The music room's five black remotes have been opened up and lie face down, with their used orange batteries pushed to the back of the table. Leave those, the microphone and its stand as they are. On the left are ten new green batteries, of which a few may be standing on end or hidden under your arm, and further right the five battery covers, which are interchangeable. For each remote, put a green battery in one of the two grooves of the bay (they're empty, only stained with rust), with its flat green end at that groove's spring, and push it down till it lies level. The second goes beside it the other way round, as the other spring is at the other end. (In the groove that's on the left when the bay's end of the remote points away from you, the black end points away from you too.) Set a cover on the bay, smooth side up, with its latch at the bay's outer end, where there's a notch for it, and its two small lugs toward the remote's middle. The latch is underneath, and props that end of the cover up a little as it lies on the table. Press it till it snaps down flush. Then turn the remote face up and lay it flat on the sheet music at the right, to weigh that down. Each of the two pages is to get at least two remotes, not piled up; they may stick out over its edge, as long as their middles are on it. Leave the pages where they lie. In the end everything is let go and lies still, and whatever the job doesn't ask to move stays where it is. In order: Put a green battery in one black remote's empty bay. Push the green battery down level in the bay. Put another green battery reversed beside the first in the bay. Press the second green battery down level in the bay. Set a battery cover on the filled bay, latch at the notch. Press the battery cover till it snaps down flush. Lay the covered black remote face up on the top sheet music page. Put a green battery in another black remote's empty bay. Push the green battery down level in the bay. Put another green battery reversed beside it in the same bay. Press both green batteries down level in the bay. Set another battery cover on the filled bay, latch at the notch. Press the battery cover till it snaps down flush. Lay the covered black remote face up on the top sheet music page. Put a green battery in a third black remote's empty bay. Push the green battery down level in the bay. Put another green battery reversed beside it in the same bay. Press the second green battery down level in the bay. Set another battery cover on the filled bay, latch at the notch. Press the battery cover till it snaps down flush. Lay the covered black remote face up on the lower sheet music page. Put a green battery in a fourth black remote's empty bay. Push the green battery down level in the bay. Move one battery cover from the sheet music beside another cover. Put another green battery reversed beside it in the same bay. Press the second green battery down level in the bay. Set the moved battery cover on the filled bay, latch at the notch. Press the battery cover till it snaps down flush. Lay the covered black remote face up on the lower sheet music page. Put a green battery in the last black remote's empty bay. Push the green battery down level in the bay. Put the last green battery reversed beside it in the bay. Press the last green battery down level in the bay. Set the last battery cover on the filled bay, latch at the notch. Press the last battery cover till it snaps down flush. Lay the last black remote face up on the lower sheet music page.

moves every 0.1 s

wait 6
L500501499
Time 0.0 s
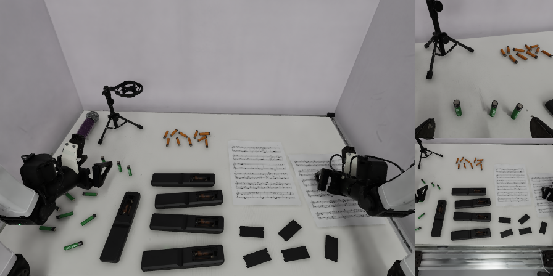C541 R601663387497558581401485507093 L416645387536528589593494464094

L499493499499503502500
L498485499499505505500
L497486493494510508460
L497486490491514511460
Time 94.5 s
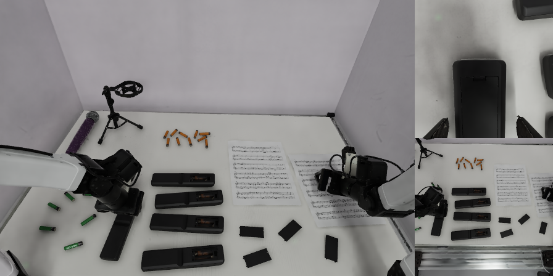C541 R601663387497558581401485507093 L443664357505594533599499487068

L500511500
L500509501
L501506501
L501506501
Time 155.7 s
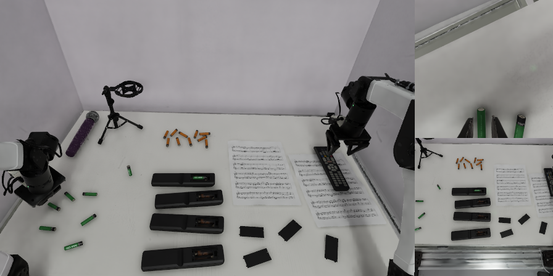C541 R609649400501600504400501497062 L382661363469593522547495588020

L504517498496499497500
L504516498496499497500
L504513500497499497500
L504513500497499497500
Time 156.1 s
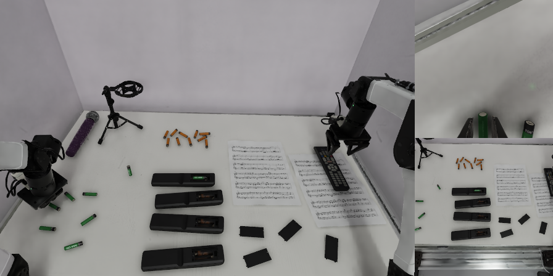C541 R609649400501600504400501497062 L382665362469593518547498588020

L504514499497499497500
L504511499498499498500
L503510499498499498500
L503509498498499498500
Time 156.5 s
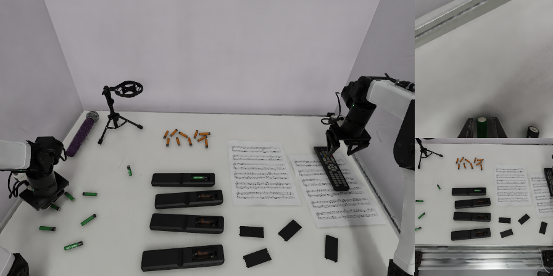C541 R609649400501600504400501497062 L382667363470594517547500588020

L503508498498499498500
L503507498
L503505498
L503505498
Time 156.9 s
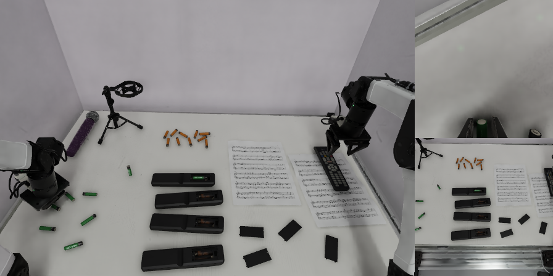C541 R609649400501600504400501497062 L382667363470594516547500588020

L503505498
L503505498
L503504498
L503504498
L503504497
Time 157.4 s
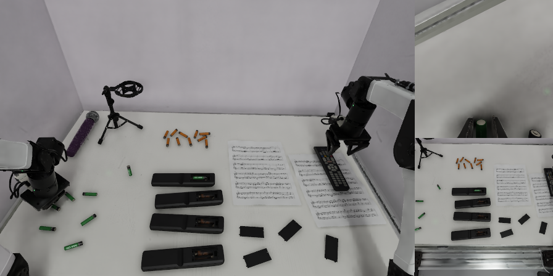C541 R609649400501600504400501497062 L382668363470594516546500589020

L503504497
L503503497
L502503497
L502503497
L502503497
L502503497
L502503497
L502503497
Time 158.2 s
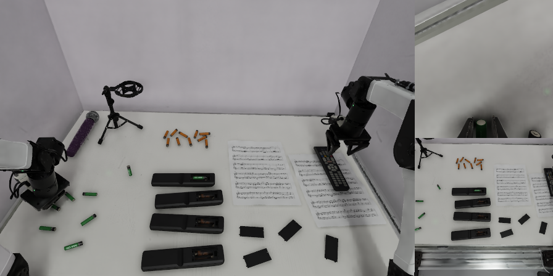C541 R609649400501600504400501497062 L382668363470594516546500589020

L502503497499500499480
L501503497499500499480
L502503498499500499491
L502503498499501499492
L502503498499501499492
L502503498499501499492
L502492503502501499492
L502480508505501499492
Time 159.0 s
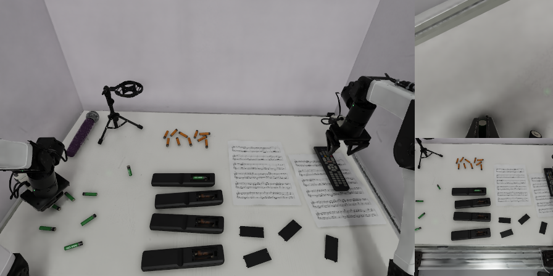C541 R609649400501600504400501497062 L382668363470594516545500589009

L503463507504502499492
L503447504504502500492
L510436504504508502492
L517437500503514504492
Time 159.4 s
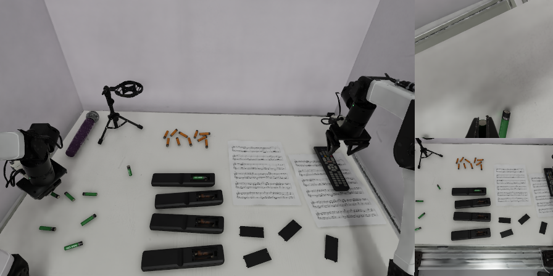C541 R609649400501600504400501497062 L384655367473594522547493588009

L528459495499521505492
L534479491497526507492
L535491493497528508492
L534493498500529508492
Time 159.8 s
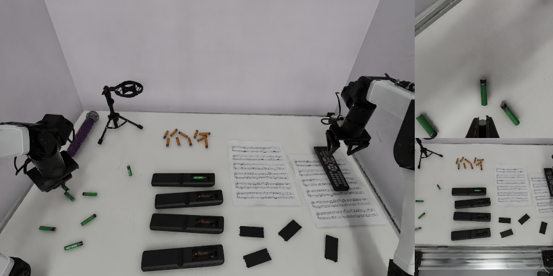C541 R609649400501600504400501497062 L396649367477593527567495574009

L532493500502529508492
L531493502504530508492
L532496504504530508492
L533499506504530508492
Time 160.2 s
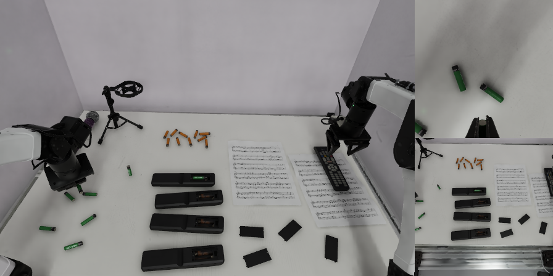C541 R609649400501600504400501497062 L408649368482592534585497553009

L534500507504531508492
L534503507504531507492
L535503506504531507492
L536502506505531506492
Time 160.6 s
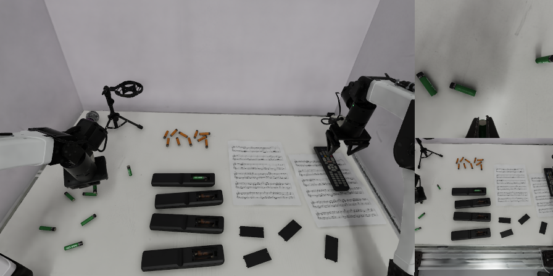C541 R609649400501600504400501497062 L420650370489591540596500526009

L538498508506531505492
L539496510507531504492
L540494512508530503492
L543490514509531502492
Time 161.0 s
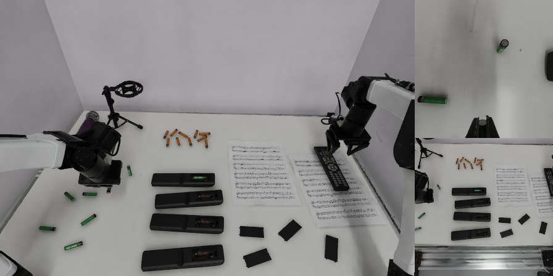C541 R609649400501600504400501497062 L431651372499590544600501499009

L544488515510531501492
L546486516511531500492
L547483517511531499492
L548482517511532498492
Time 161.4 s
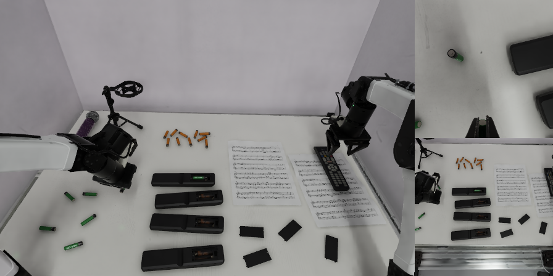C541 R609649400501600504400501497062 L442652373511589545596502472009

L549482516511532497492
L549483515511532497492
L550483514511532497492
L550482513511532497492
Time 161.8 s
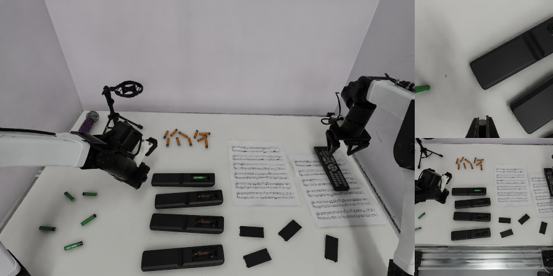C541 R609649400501600504400501497062 L454652376524587543585502447009

L550482513511532496492
L550482512511532495492
L550482511511533495492
L550482510510533494492
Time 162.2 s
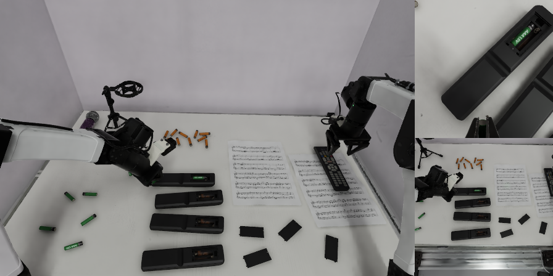C541 R609649400501600504400501497062 L466653378537585537568502426009

L550482508510533494492
L550482507509533494492
L550483505509534494492
L549483504508534493492
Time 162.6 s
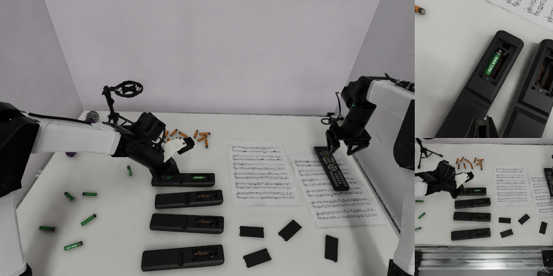C541 R609649400501600504400501497062 L478652382550582528545503411009

L547485501507534494492
L545487498505534494492
L543488497505532495492
L538490495504528495492
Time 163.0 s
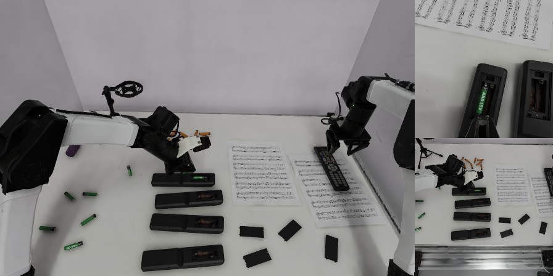C541 R609649400501600504400501497062 L490652385559579516520504402009

L532490493503524495492
L521489492503518496492
L516492492502514497492
L513494493502511497492
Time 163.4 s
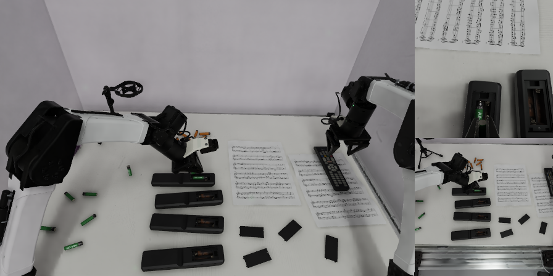C541 R609649400501600504400501497062 L496654385562578507507504400009

L514495494501510497492
L514496495501509497492
L514495495501509497492
L514493495502508497492
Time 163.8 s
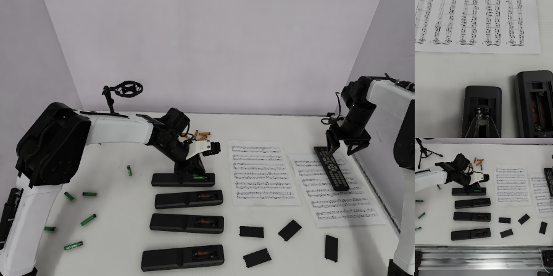C541 R609649400501600504400501497062 L497657385563578503503502400009

L512491495502508496492
L510491495501506497492
L509490495501504497492
L508489496501503497492
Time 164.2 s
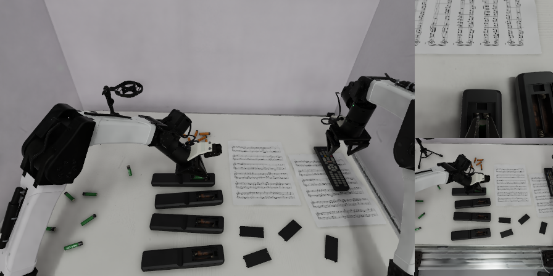C541 R609649400501600504400501497062 L498658385563578502501502400009

L508488496501503497492
L508488496502503497492
L508488496502503497492
L508488496502503497492
L507488496502503497492
L505488498502503497492
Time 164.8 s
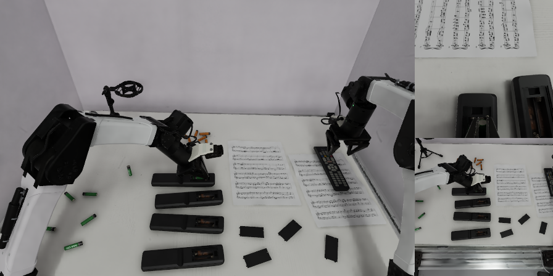C541 R609649400501600504400501497062 L500658384563577500499501400009

L503489501502502498492
L502489503502501498492
L501491503
L499494501
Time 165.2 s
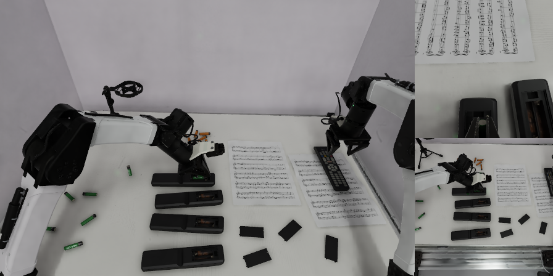C541 R609649400501600504400501497062 L501656384565576500498502400009

L498496500
L498496500
L498496500
L498496500
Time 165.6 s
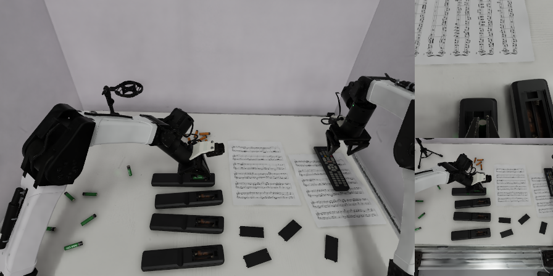C541 R609649400501600504400501497062 L501656384565576500498503400009

L498497500
L498500500
L498502500
L498504500
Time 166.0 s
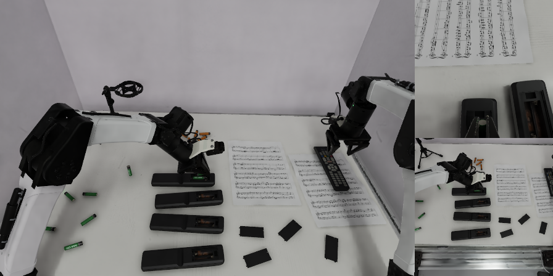C541 R609649400501600504400501497062 L501654384565576501498503400009

L499504499
L499503499
L498505500500501501492
L497506501
L496509501
L497512500500501502492
L496514500
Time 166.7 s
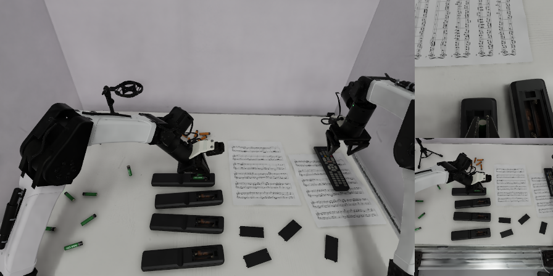C541 R609649400501600504400501497062 L501655384565576501496504400009

L495517500499500503492
L495519500499500504492
L494521500498499505492
L494522500498499505492
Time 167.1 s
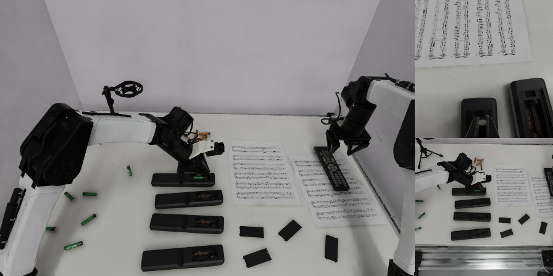C541 R609649400501600504400501497062 L501655384565576501495505400009

L494523500498499505492
L494523501498499505492
L494522501498499505492
L494523501498499505492
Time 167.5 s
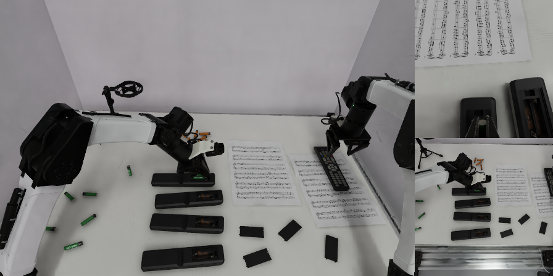C541 R609649400501600504400501497062 L500655384565576500495505400009

L494522501498499505492
L495522501498498504492
L495521501498498504492
L496516501498498503492
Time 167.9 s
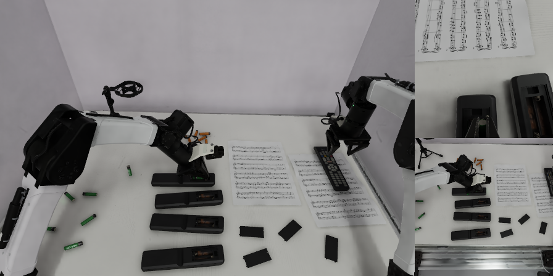C541 R609649400501600504400501497062 L500659384563578499495503400009

L497509501
L498503501
hold
hold
L497498502501500501492
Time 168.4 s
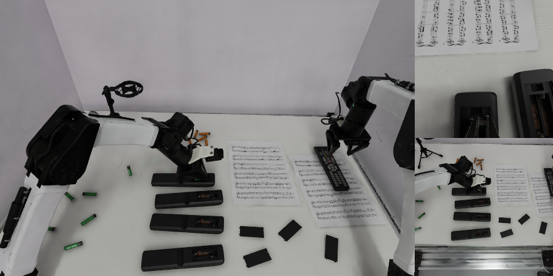C541 R609649400501600504400501497062 L499661384562579499496503400009

L495497503503500502492
L496496503503500502492
L497496501
L498495500
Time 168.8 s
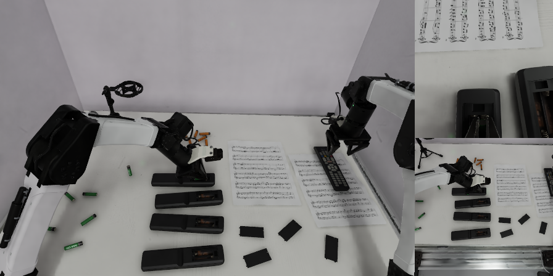C541 R609649400501600504400501497062 L498661384560580501497503400009

L498495500
L498495500501501501514
L498495500501501500510
L498495500501501500509
L499494500
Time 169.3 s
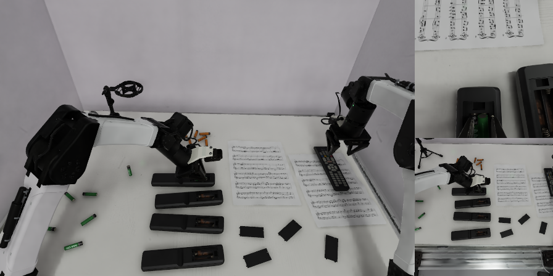C541 R609649400501600504400501497062 L498661385560580501496504400019

L500494500
L501494499
L501494500
L502486501502500498500
L503478502503500497500
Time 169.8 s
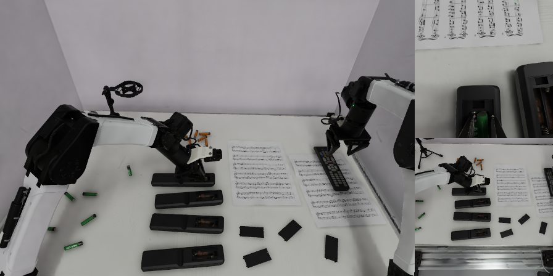C541 R609649400501600504400501497062 L497661384560580501496504400019

L504474502504500496500
L504473503505500496500
L503481502504500497500
L503489501
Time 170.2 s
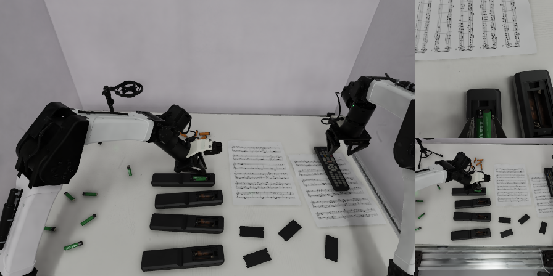C541 R609649400501600504400501497062 L498653385562578504496508400019

L502495501494491498500
L502499501486483498500
L502499501472466497482
L502499500461453496482
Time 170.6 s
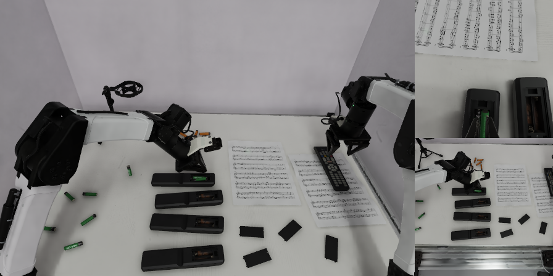C541 R609649400501600504400501497062 L498653385562578504512495401004

L502499501453443496492
L502499501449439495500
L502499501447436495500
L502498501446435495500
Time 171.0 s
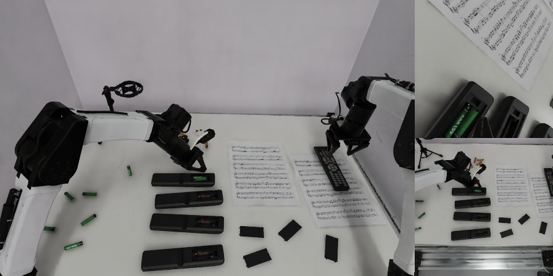C541 R609649400501600504400501497062 L498653385562578504559456433000

L502498501452443495500
L502498501459451496500
L502504501471467498500
L502509500481479499500
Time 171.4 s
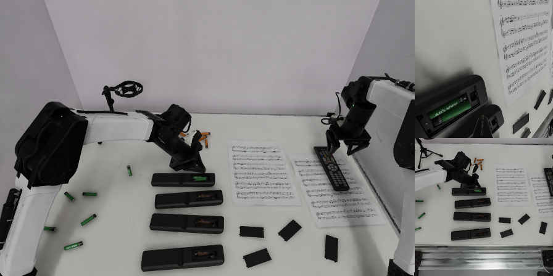C541 R609649400501600504400501497062 L498653385562578503577439482000

L502512500488488499500
L502514501491493500500
L501517501492495500500
L501520501493496500500
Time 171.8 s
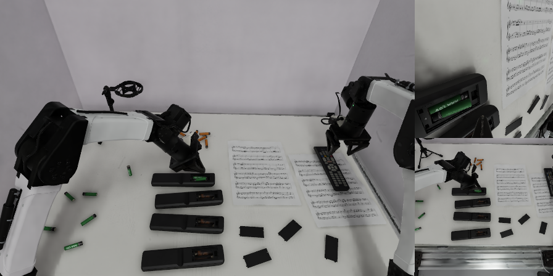C541 R609649400501600504400501497062 L498653385562578503578438492000

L501522501492496500500
L501523500492497500500
L501523500493498500500
L501521500494499500500
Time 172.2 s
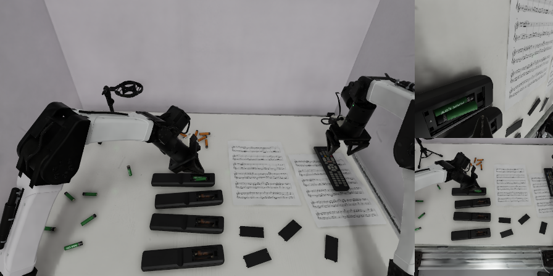C541 R609649400501600504400501497062 L497655385562579502579438495000

L502518500495499499500
L503516499496499499500
L503516499496499499500
L503516499496499500500
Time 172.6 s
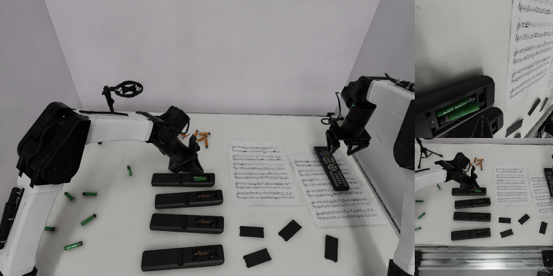C541 R609649400501600504400501497062 L496656385562579501579438496000

L504516499496500500500
L503515500497500500500
L503509501
L504500502
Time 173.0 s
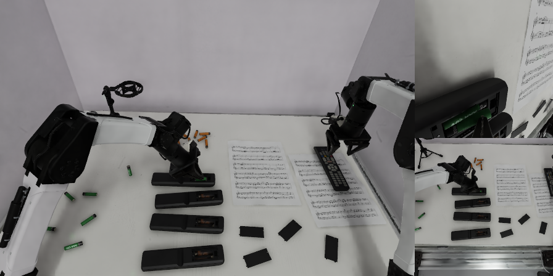C541 R609649400501600504400501497062 L497661385561579498579439499000

L503495503
L502495502
L502496502
L502496502
L502496502
L502496502
L502496502
